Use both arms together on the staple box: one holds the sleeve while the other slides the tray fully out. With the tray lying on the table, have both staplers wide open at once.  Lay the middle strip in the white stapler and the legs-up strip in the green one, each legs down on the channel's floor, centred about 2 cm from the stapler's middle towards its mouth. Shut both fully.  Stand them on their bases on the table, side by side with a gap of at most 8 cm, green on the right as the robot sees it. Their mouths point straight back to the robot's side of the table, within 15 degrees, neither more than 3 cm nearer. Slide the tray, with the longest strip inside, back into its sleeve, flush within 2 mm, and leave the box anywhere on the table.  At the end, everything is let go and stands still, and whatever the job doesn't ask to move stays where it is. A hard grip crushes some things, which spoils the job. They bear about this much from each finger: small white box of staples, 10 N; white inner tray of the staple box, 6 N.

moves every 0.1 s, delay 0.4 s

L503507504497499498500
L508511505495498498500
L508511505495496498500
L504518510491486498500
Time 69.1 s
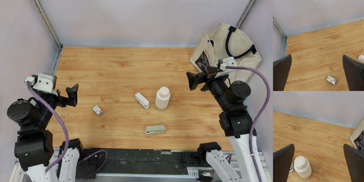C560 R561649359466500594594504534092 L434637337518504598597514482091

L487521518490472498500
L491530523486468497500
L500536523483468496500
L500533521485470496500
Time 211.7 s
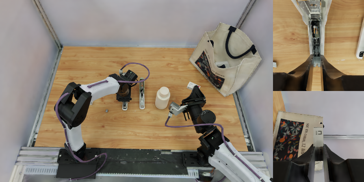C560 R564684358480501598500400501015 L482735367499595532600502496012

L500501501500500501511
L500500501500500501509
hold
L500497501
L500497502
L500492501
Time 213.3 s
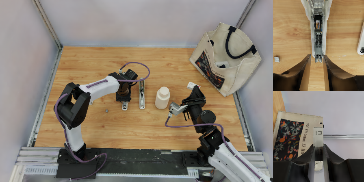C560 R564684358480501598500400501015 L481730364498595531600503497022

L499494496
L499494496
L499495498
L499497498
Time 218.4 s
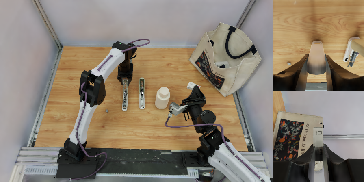C560 R564684358480501598500400501015 L482726389499600505600502497029

L505491501527498499490
L505491502528498499490
L505492502528498499490
L505493501527497499490
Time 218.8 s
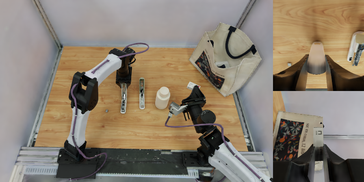C560 R564684358480501598500400501015 L481725384498598520600503496029

L505494501527497499490
L504495501527497498490
L504496500527497498490
L504497500527496497490
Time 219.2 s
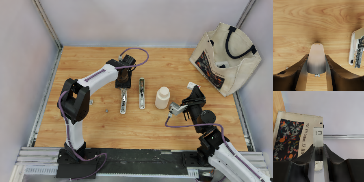C560 R564684358480501598500400501015 L481723380499591541600503495029

L504499500527496497490
L504500500527496497490
L503500503520496497490
L503501503518496497490
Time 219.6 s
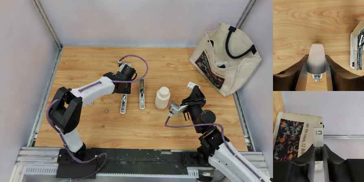C560 R564684358480501598500400501015 L481721377500582558600504494029

L502502502517497498490
L501502499517497498490
L500503495516498499490
L500503495516498499490
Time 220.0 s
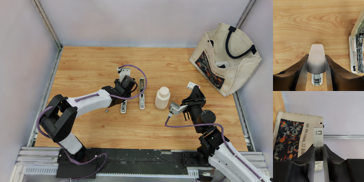C560 R564684358480501598500400501015 L482721375501567575600503496029

L499503494515499499490
L499503495511499499490
L498502498507499500490
L498502499503499500490
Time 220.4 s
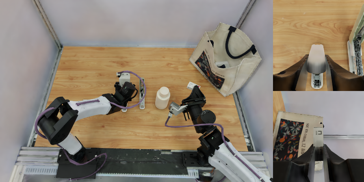C560 R564684358480501598500400501015 L482721374501556583600502498029

L498502499
L498502499
L498502499
L498502499
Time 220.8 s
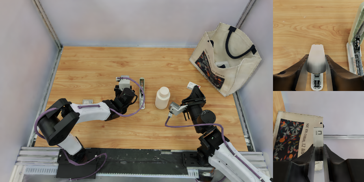C560 R564684358480501598500400501015 L482721373501547588600501498029

L498501499
L499501499
L499501499
L499502499
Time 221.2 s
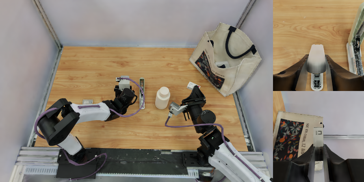C560 R564684358480501598500400501015 L482721373501546589600501498029

L499501500
L499501500
L498501500
L498501500
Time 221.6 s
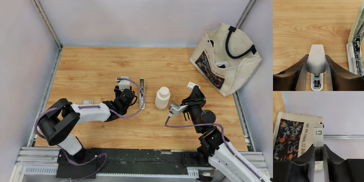C560 R564684358480501598500400501015 L482721373501546589600501498029

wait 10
L500501499500500501521
L500501499500500501521
L500500500500500500518
L502495503502500498500
L504492504503500496500
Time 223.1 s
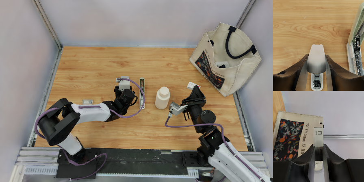C560 R564684358480501598500400501015 L482722373501546589600502498031

L505492504503500496500
L505492503503500496500
L505483510503500497500
L504475516502500497500
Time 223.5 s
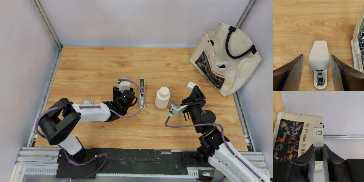C560 R564684358480501598500400501015 L481724372499548588600505498049

L504467522
L506459526502500497500
L506467518501502497500
L505478509500503498500
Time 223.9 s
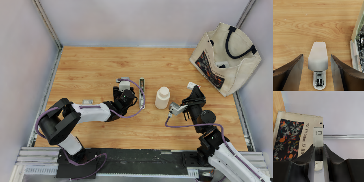C560 R564684358480501598500400501015 L481723372500547588600504498049

L504488502499503499500
L504491501499503499500
L504490502
L505489503500502498500
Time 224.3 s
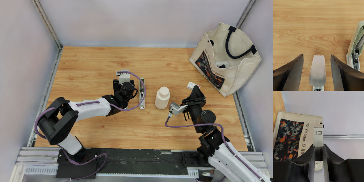C560 R564684358480501598500400501015 L482715379499545589600503500049

L505489503
L504490503
L502495502
hold
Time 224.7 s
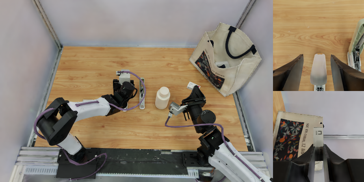C560 R564684358480501598500400501015 L482715378499546589600504498049

hold
hold
L500501500500500500461
L500501500500500500461
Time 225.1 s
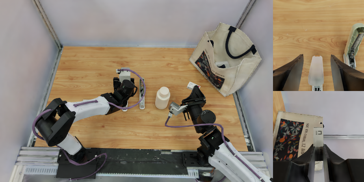C560 R564684358480501598500400501015 L483712379501546589600502498049

L500501500500500500472
hold
hold
hold
